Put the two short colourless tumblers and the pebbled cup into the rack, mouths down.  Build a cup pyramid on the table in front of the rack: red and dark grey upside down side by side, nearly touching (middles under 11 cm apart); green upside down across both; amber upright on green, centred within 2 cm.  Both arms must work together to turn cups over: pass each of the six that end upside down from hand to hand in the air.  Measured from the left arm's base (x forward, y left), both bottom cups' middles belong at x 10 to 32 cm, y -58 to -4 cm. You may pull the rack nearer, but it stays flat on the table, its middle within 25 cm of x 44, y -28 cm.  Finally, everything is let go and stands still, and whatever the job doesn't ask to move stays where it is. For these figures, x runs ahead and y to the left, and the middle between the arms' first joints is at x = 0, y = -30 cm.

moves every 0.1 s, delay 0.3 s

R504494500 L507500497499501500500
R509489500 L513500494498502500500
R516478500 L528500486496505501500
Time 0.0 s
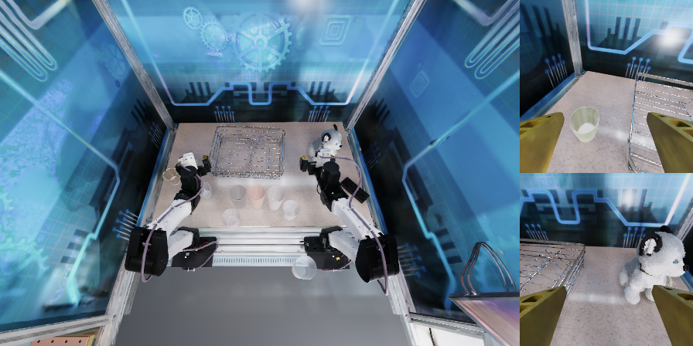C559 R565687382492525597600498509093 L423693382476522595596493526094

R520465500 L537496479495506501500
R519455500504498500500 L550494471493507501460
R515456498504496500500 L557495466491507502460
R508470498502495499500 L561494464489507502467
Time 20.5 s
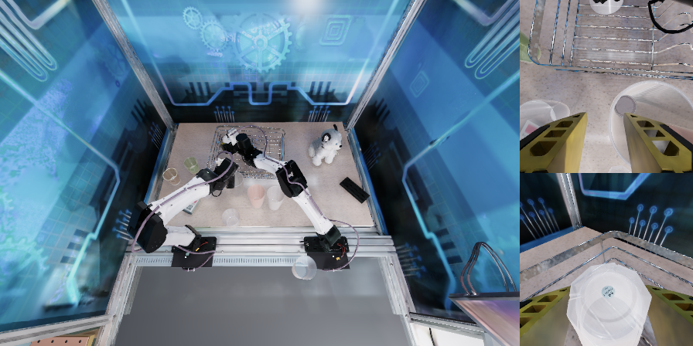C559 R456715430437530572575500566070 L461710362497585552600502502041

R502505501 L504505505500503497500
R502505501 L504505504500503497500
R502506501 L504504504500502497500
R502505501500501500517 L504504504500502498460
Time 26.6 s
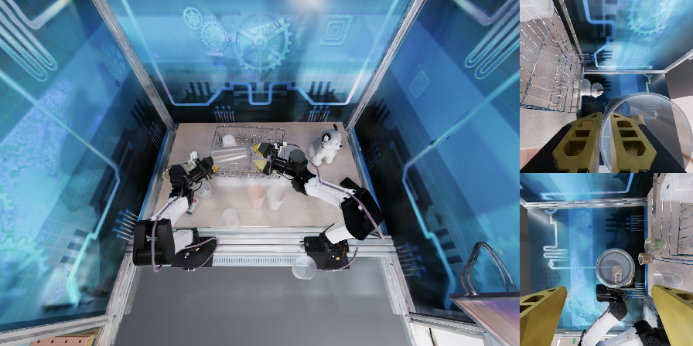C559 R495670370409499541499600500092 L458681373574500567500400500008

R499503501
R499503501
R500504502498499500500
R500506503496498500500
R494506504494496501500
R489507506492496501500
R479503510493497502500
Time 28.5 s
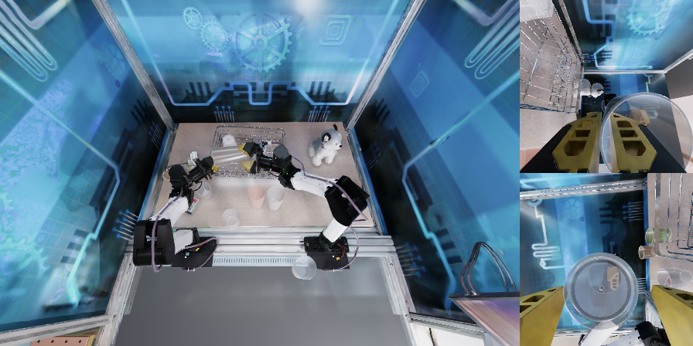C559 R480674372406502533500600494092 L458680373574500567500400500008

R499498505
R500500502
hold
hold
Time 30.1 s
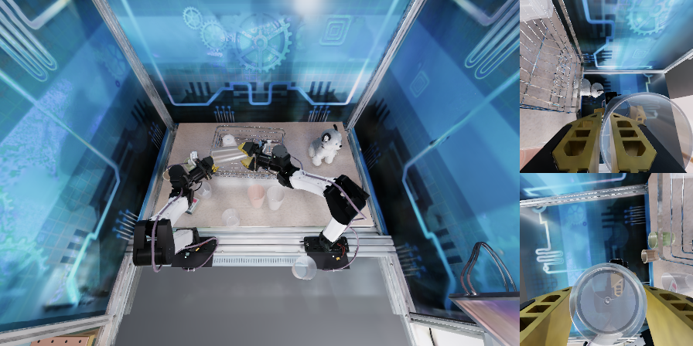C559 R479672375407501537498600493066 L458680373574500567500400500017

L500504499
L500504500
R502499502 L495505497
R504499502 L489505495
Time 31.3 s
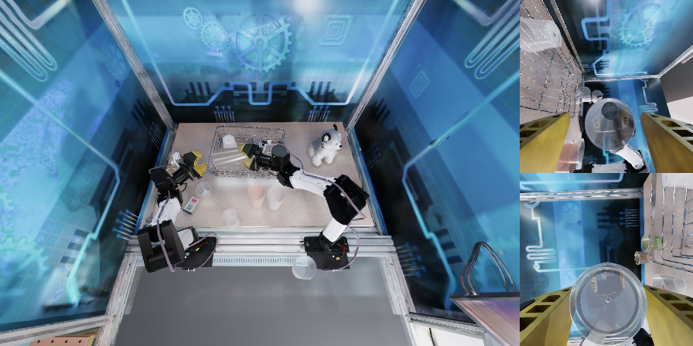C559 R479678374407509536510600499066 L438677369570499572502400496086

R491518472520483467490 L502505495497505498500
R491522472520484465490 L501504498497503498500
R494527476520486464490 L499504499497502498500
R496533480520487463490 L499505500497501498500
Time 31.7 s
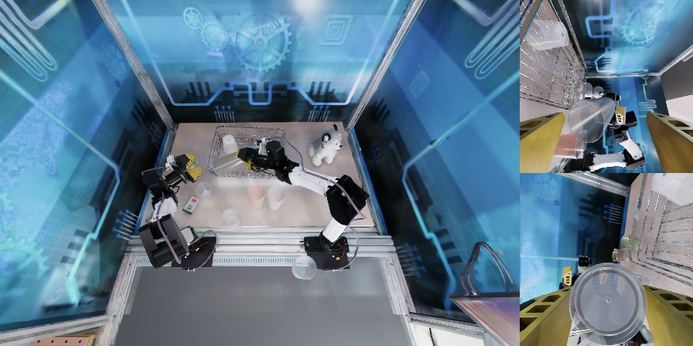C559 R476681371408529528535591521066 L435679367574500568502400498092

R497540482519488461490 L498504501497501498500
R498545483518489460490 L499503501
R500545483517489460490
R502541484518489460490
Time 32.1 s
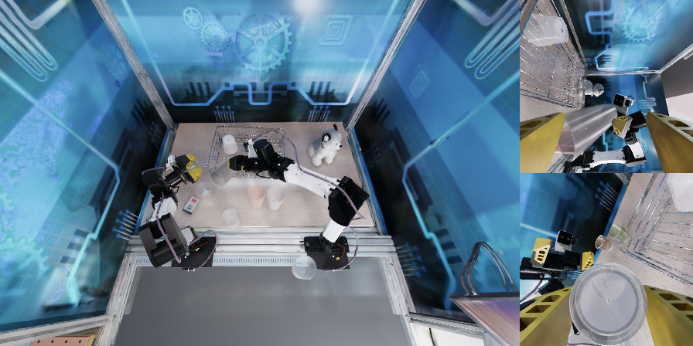C559 R471684364417549526555569547066 L435680367575500567501400499092

R503537486518490462490
R504534487518491463490
R507531489515493467490
R509527492513494471490
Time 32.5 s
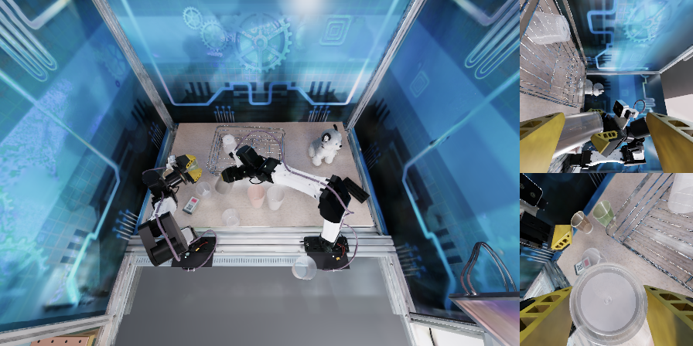C559 R466694359434569529567536565066 L435680367575500566500400500092

R513521497508497478490
R513515500505499483490
R512511501503500488490
R510508500501501492490
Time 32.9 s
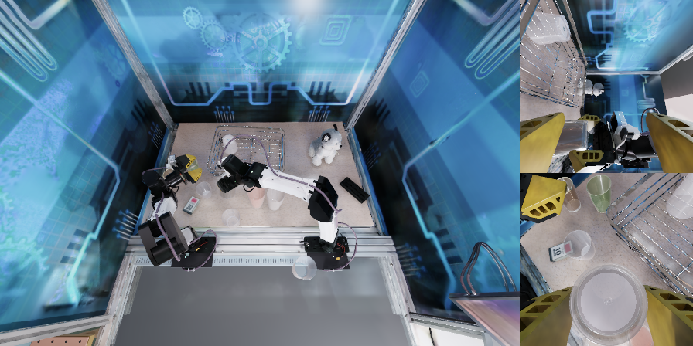C559 R464700355450579535566509575066 L435680367575500566500400500092

R508508498499501493490
R508508497498501494490
R507508497498500494490
R506508497498500495490
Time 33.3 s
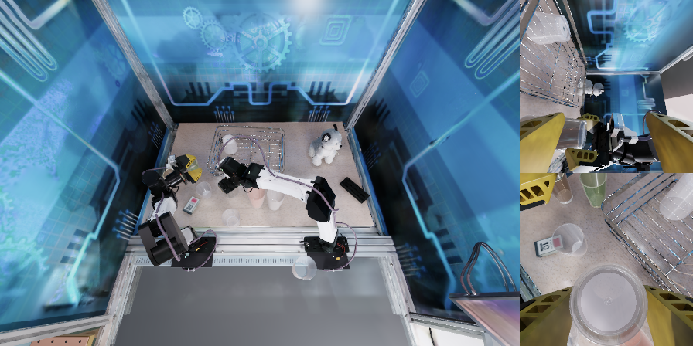C559 R466701356454580538566502575066 L435680367575500566500400500092

R504506498499500497490
R502503498
hold
hold
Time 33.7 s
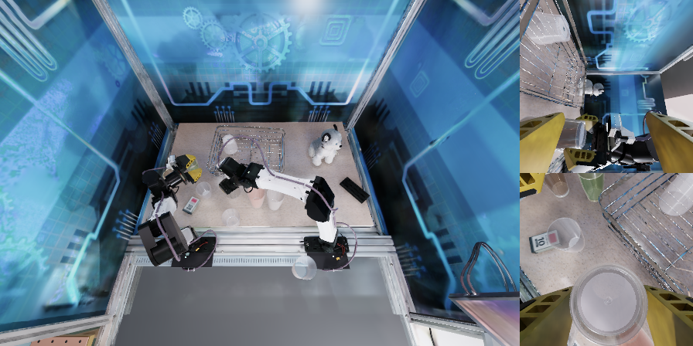C559 R467702355458583537567500575066 L435680367575500566500400500092

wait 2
R501506501
R501513501500500502490
R501522501
R500528502501500503490
R496518504502500505490
R493509505502500506490
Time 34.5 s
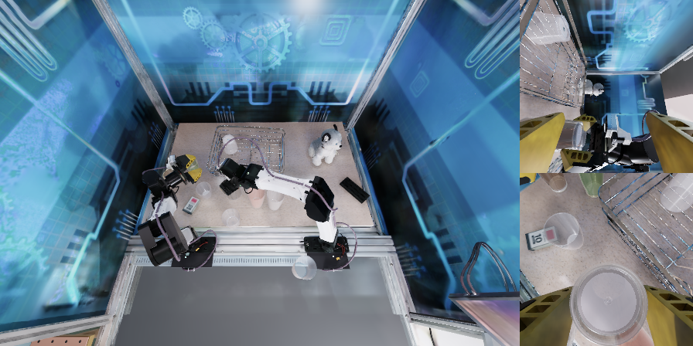C559 R468707355460584536566500575066 L435680367575500566500400500092

R492502506502500507490
R494502505502500505490
R497503503501500504490
R497501502501500503490
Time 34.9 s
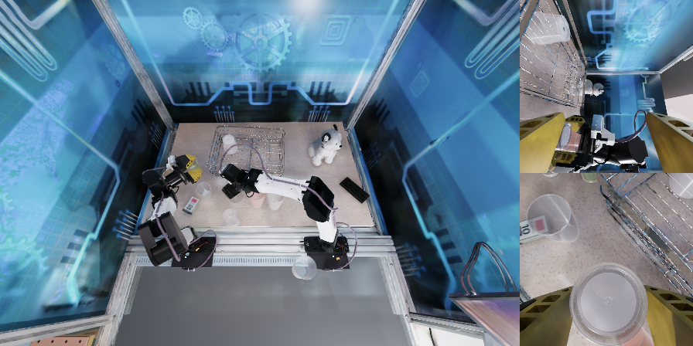C559 R468712355459583537566500575066 L435680367575500566500400500092

R498501503501500503490
R498501503
R498501503500500503517
R498500501500500502517
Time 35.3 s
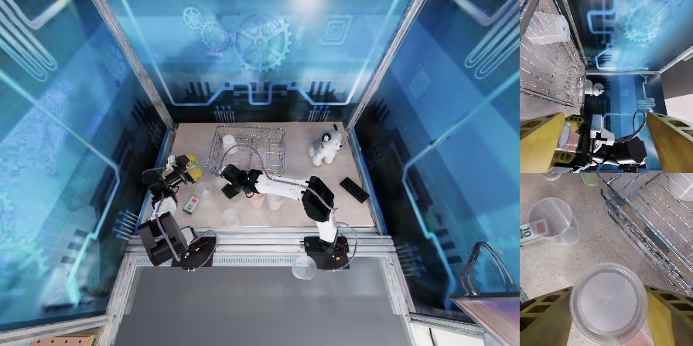C559 R468712355458583537566500575066 L435680367575500566500400500092

R499500500500500501515
hold
R502502498
R502501498
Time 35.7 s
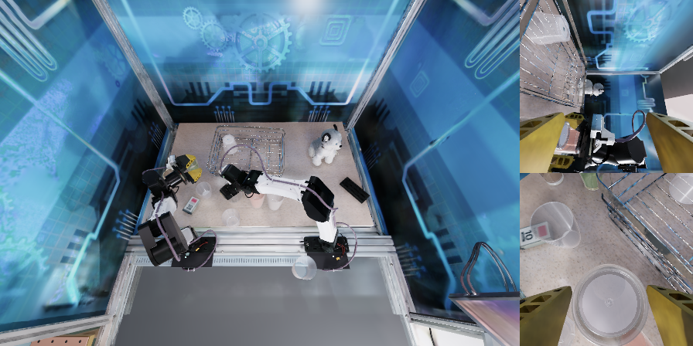C559 R467712355456581538566501575081 L435680367575500566500400500092

R502495498 L500501498500500503500
R502488497 L501503496500500506500
R507476496 L502506491499501513500
R511464494 L504509486498501519500
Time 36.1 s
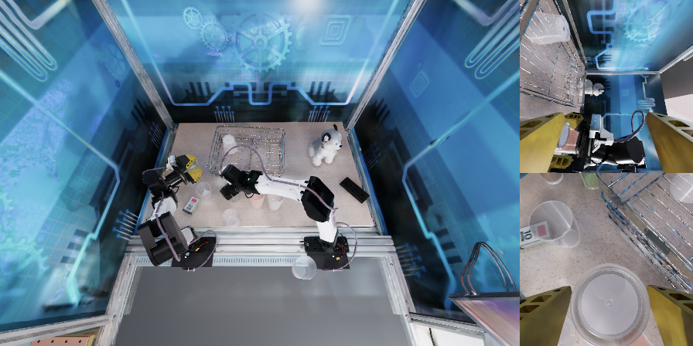C559 R467713355456581538566501575081 L435680367575501566501400500092

R525450493 L509517480495502526460
R535438493 L513529474492502532460
R554441494500500502512 L525537467489502537468
R569453495499500501512 L536538461489503543488
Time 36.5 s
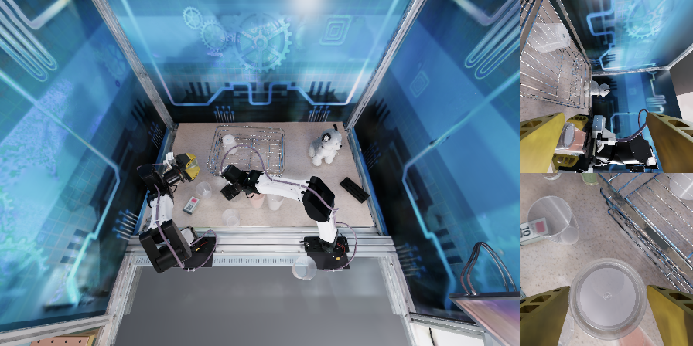C559 R469710354458583537566500575081 L435677366574509567517402495074

R584473494498499497507 L550536458489505545494
R588484492497498495500 L549535462489502543500
R585488490496496495500 L546535469490498542500
R581486489496495497500 L540531477492493542500
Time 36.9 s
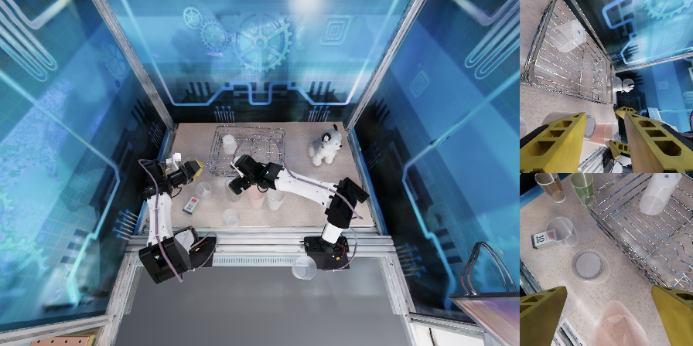C559 R488692355454578542569501573092 L446682359568538563551414496043

R568488487496495497500 L534526483495487542500
R557492485496494497500 L530522489498484542500
R537498484495493497500 L526522495500482542500
R525503484495493497500 L524521495501483542500
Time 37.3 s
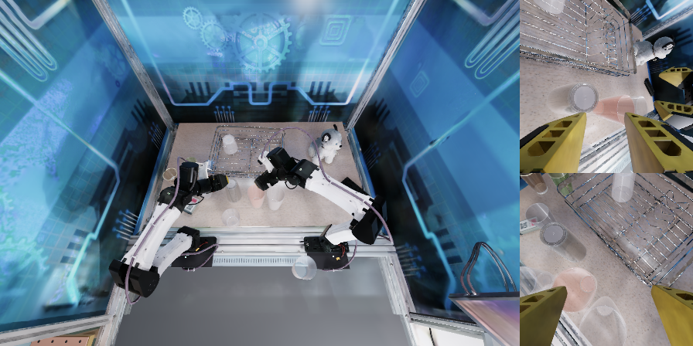C559 R515686357457579544571499570092 L470689345556566550580441488043

R512504485495494498500 L515514496503484536500
R507504486495495499500 L510507494505487530500
R504502488496496499500 L498503496505489522500
R504501489496497500500 L491503496504491518500
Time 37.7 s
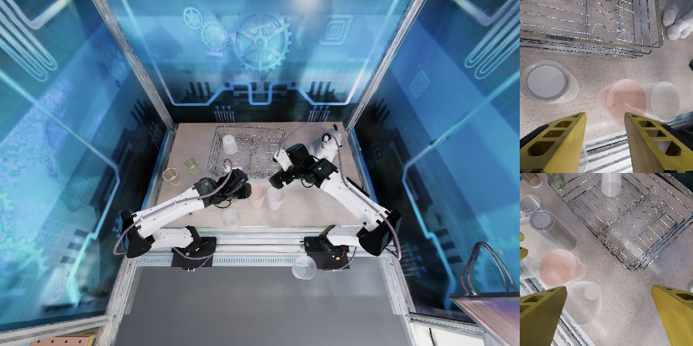C559 R524684356457580542568498573092 L489697341520585548598481492043

R504501490496498500500 L484503498503493513500
R504501490496498500500 L484501498503495509500
R503500492497499500500 L484501498502496507500
R502500494 L487501498502496506500
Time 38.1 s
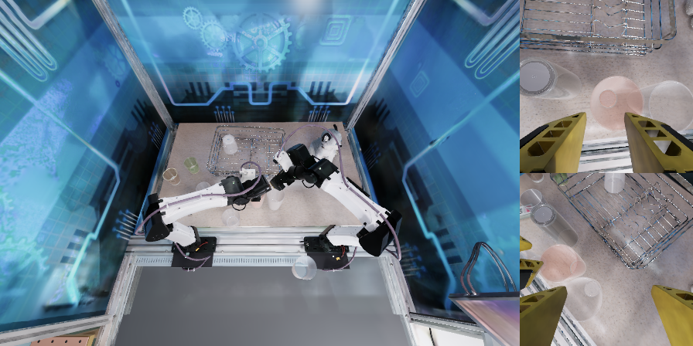C559 R524685355457580541567499574092 L492698341508586550600493497043

R501500497 L488501498502497506500
L488501498502497506500
L491501498501498505500
L493501499501498503500
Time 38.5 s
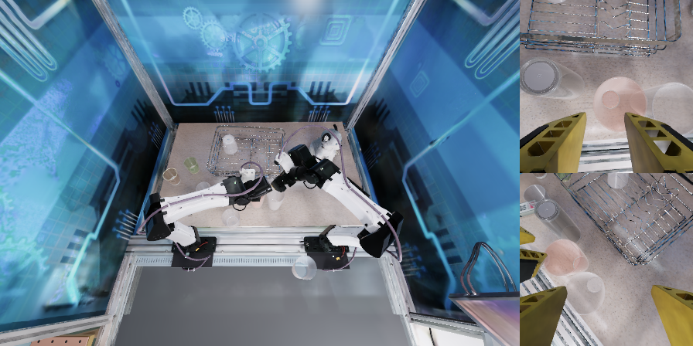C559 R525685353456581538566501575092 L491698341505586551600495498043

L496501500
hold
hold
hold
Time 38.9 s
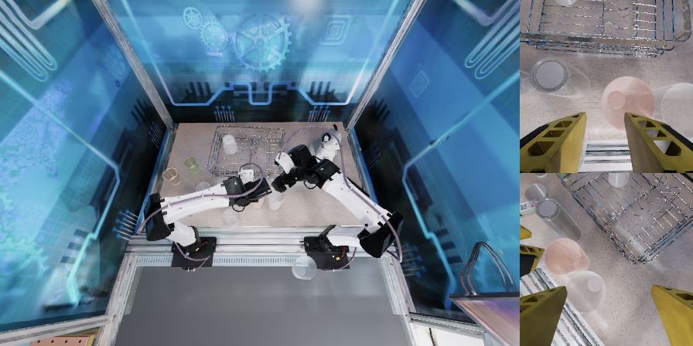C559 R525685352456582538566501575092 L489698340501585553600498501043

hold
L500505501
L499509503
L498519508
L496530512
L498533514
L502530516
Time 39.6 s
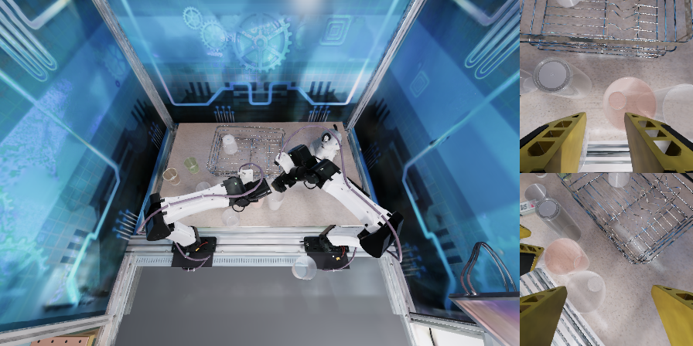C559 R525685352456582538566501575092 L488699340500585553600499501043

L506523514500503498500
L508518511500503497500
L507512508500503497500
L505510505500503498500
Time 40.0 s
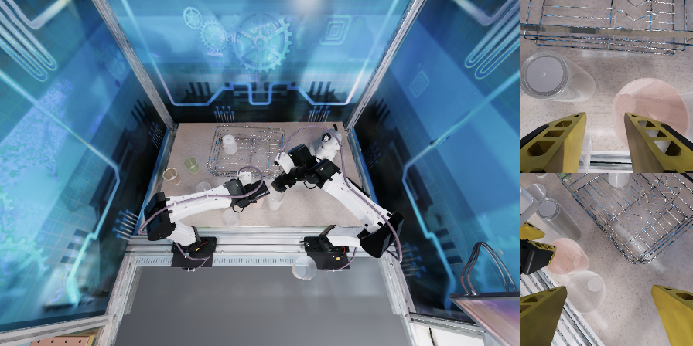C559 R525685352456582538566501575092 L486708344497585552600502502043

L503508504
L502508503
L501507503
L501507503
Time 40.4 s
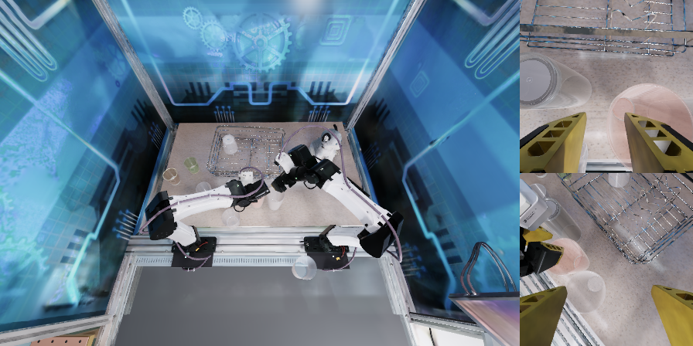C559 R525685352456582538566501575092 L487710345499585553600500501043

L500507502
L500506501
L501504500498501499460
L502502500499501499460
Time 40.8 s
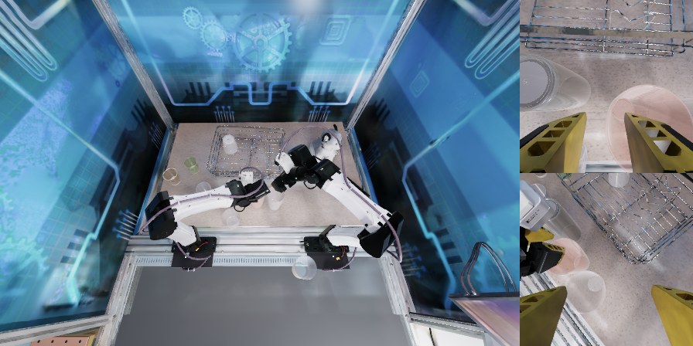C559 R525685352456582538566501575092 L487710346499584554600500501043

L501501499499500499480
L499501499499500500492
L499501499499499500492
L499501500499499500492
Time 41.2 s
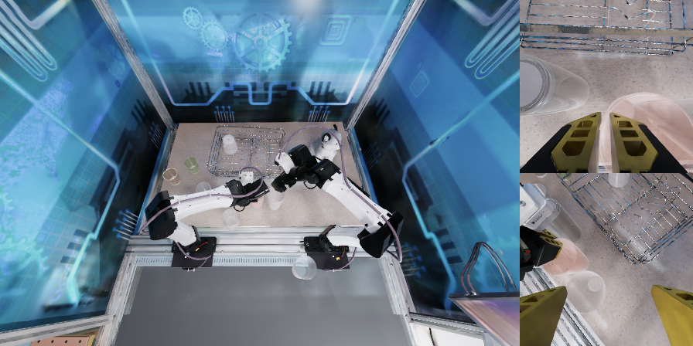C559 R525685352456582538566501575092 L488711346501585553600499499009

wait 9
R499499500499501502500 L498498499
R498498500498502505500 L497494499
R496496500496506511500 L495482499
R493495499493508518500 L493470499
R489492497490510526500 L491451500500500498492
R485489497488512532500 L491435500502500496492
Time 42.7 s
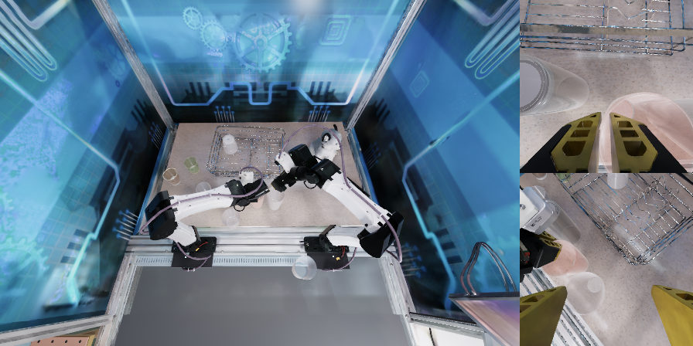C559 R525685354455580539568502573092 L488711346501585552600499499009

R482485497486513536500 L486430499502500489492
R480483497486514538500 L480430497502500484493
R479480498486514539500 L470444495502501477493
R478479498486514540500 L468455494502502471493
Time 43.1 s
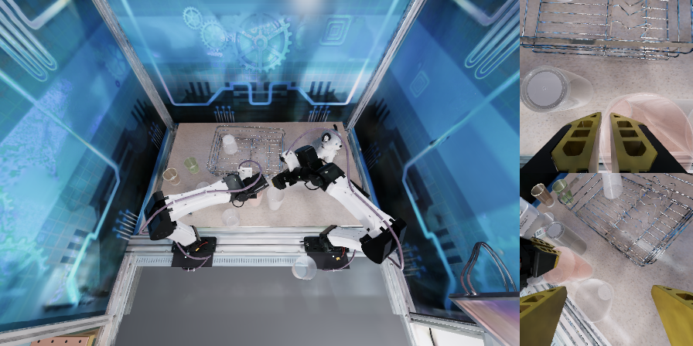C559 R525684354443572540575526562092 L487699347502586551600497500008

R479477500486514541500 L469467493502503465493
R480475501487515541500 L475474494502504461493
R481473502487515542500 L489474500504506458493
R482471503488515542500 L501469505506508455493
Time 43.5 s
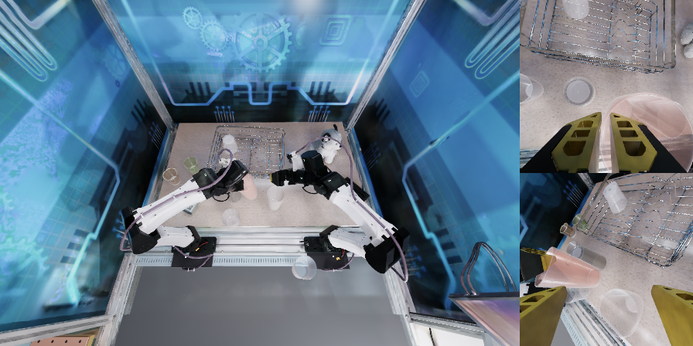C559 R521683353428555543569558543092 L473687346520583552596474506008

R482470503488515542500 L516464513509510454493
R483469503489515541500 L525460518511511453493
R486469505490517540500 L534456523513512452493
R490468507490518540500 L537451527514511451493
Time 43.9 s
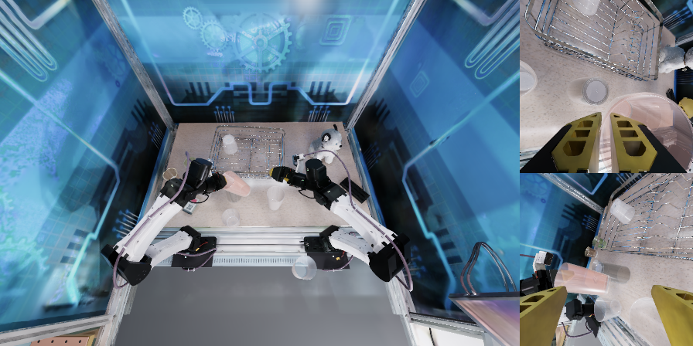C559 R517680353420534549549584522092 L462687348544573552580442515008

R494469508492517535500 L537450528514509450493
R497471509493515531500 L535452529514507450493
R499475508496512524500 L529459524514506454493
R500483507497509517500 L523461519515505458493
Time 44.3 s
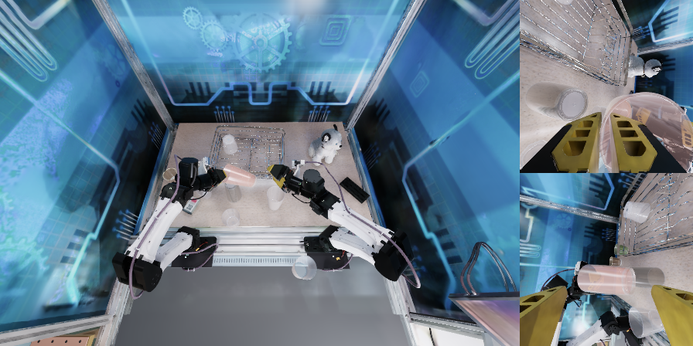C559 R512677352420514558521598505092 L468686356569549553550415513008

R500491505498506511500 L517460512517505465493
R500496504499504506500 L512460507518504471493
R499499503499502503500 L508456502518504479493
R498501502 L506453499518504486493
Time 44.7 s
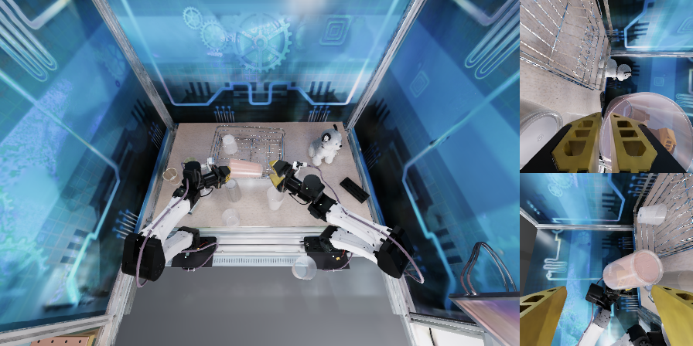C559 R512670354425501566502600501092 L474692364582521554515402516008

R497502501 L505454497517504490493
R498501500 L504463496513503493493
L503470496510503494493
L503474496509503495493
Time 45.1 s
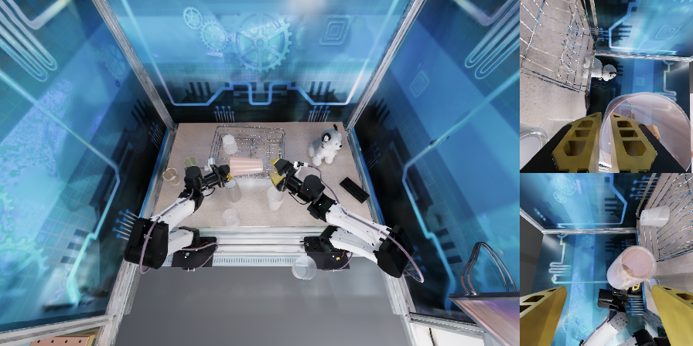C559 R512670355425500567500600500092 L475688365583509554505401509008

L503476496509503496493
L502480497508502497493
L501485498506501498493
L500489499504500499493
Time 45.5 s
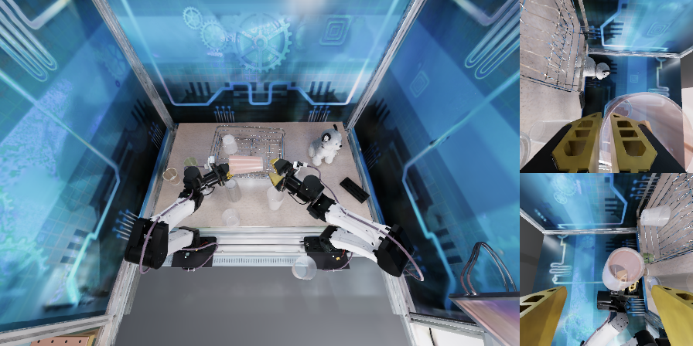C559 R512670355426499567500600500092 L476684364585504553501400506008

L500493500
L500496501
L500498502
L500499502
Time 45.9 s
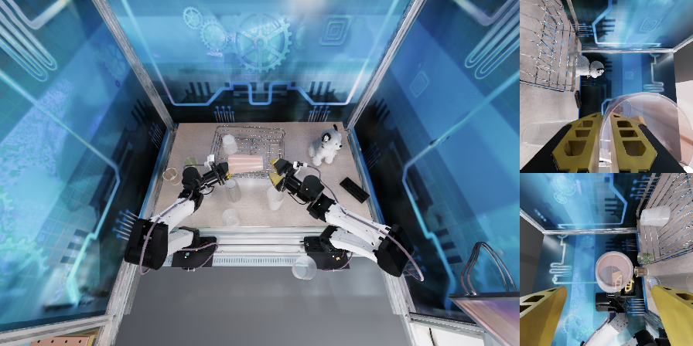C559 R512670354426499567500600500092 L476681364585500552499400501008

L500499502
hold
hold
hold
L500502501
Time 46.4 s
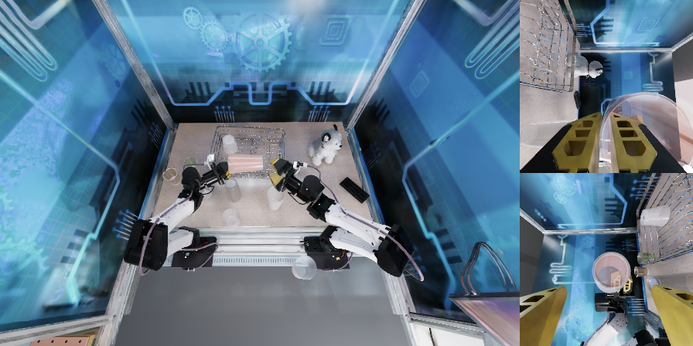C559 R512670354425499567500600500092 L476680364585499552499400500008

L500502501
L500502500
L500503500
R495500502499499501500 L500503500
R491500504497499501500 L500503500
R482498509495498502500 L500502500
R474493513494498503500
R469485517494499505500
